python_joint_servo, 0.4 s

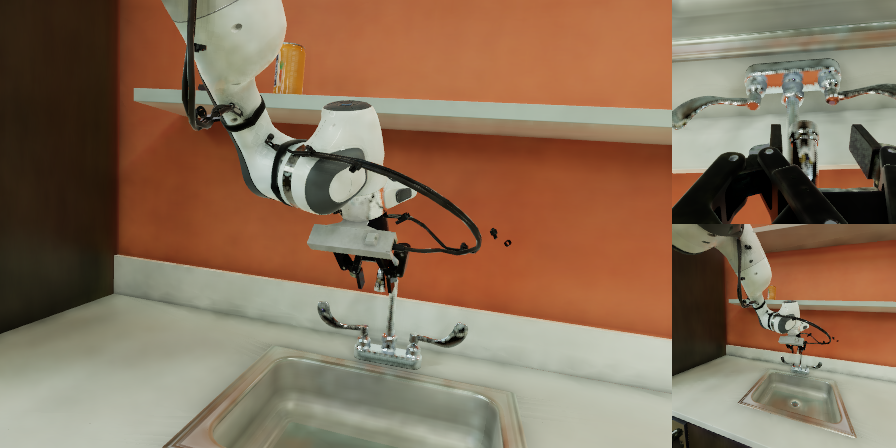R joints -17 27 0 -109 10 164 -23, 710 -227 177, 46 -10 -88, 11 99 -6, 50. Camera -79 -378 402, 95 28 -15, 30 -95 7
arm.servo_j([-0.304, 0.467, -0.004, -1.909, 0.171, 2.871, -0.400])
arm.gripper.move(0.050)

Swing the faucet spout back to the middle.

arm.servo_j([-0.334, 0.411, 0.010, -1.973, 0.189, 2.873, -0.392])
